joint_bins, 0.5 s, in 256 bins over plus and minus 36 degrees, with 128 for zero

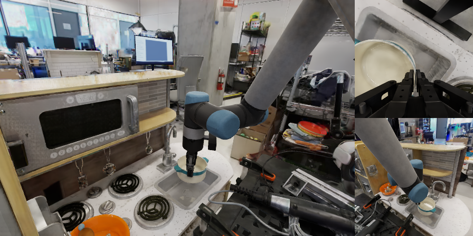R joints -199 -50 117 -156 -90 129, 543 -49 146, 0 0 -100, -52 85 0, 5. Camera 234 393 572, 61 -70 -37, -74 -67 5

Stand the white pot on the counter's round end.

85 139 94 151 128 89 0
